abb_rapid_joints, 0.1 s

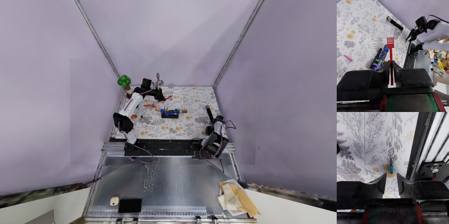R joints -34 68 35 -54 9 60, 131 -387 31, -3 -16 -99, -100 7 2, 35. L joints -21 102 102 -44 52 4, 352 33 287, 14 -89 -43, -80 -36 47, 7. Camera -175 -4 972, 50 0 -87, 1 -100 0
T_ROB_R: MoveAbsJ [-33.8,67.6,34.6,-54.2,8.5,59.9], vmax, fine, tool0;
T_ROB_R: g_MoveTo 35.4;
T_ROB_L: MoveAbsJ [-21.1,101.7,102.0,-43.5,51.5,4.2], vmax, fine, tool0;
T_ROB_L: g_MoveTo 7.4;

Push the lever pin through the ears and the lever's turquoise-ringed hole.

T_ROB_R: MoveAbsJ [-34.0,68.3,32.8,-50.4,9.5,59.5], vmax, fine, tool0;
T_ROB_R: g_MoveTo 33.8;
T_ROB_L: g_MoveTo 0.0;
